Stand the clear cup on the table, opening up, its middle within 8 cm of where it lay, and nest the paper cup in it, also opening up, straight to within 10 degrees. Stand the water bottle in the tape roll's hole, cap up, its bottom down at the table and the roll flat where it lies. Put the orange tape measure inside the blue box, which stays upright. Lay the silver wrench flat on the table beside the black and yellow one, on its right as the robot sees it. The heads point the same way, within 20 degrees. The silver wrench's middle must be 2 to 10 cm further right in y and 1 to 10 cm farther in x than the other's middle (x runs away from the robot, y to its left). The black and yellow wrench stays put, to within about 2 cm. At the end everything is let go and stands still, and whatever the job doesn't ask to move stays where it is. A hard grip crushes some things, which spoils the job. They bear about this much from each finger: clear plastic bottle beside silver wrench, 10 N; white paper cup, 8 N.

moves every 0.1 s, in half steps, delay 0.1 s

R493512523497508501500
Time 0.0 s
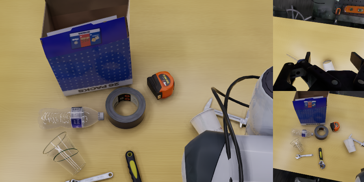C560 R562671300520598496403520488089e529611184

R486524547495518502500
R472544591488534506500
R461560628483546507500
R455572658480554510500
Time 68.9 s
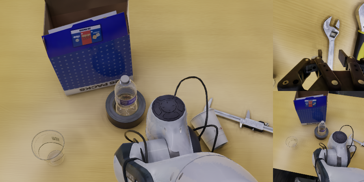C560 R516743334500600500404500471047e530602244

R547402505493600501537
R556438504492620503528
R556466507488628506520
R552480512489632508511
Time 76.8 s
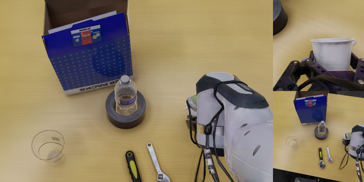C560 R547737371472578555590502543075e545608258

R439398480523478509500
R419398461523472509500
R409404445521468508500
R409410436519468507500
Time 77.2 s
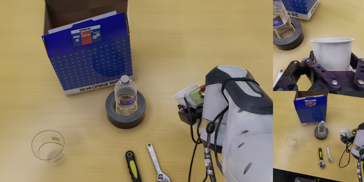C560 R536721372458567561584502555075e538604249

R411416435517468506500
R412418438516468508500
R410422442515468510500
R410426443515468514500
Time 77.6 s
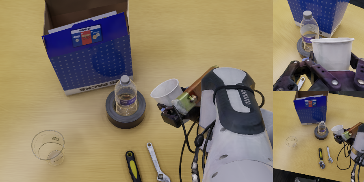C560 R518706367441557558571501571075e527601238

R408430447515468516500
R403440447514468518500
R400448450514468518500
R395462450513466519500
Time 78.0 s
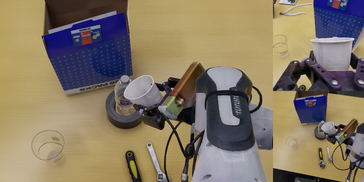C560 R500693360425544549554500584075e521601231

R392472453512466521500
R389488454508466524500
R387500457506464525500
R383520462503464526500
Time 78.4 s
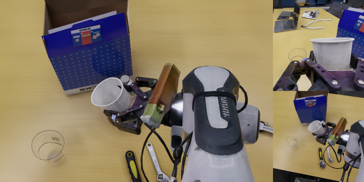C560 R480685352411531534535498594075e521601230

R380532469503464526500
R378544477500466527500
R376552481500466529500
R377556483498466528500
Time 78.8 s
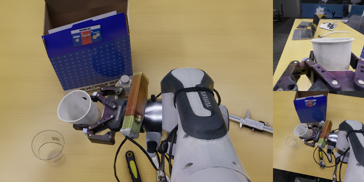C560 R460686344403518515515497599075e526602238

R378558486495466529500
R391554492494470526500
R403554494494472522500
R428550499495476515500
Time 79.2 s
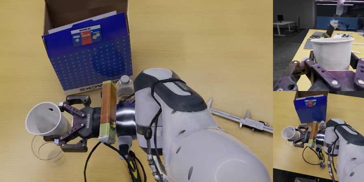C560 R440691339400504499498498600075e533606256

R446546501495480511500
R464540505496486505500
R477536507497490501500
R488532506496494498500
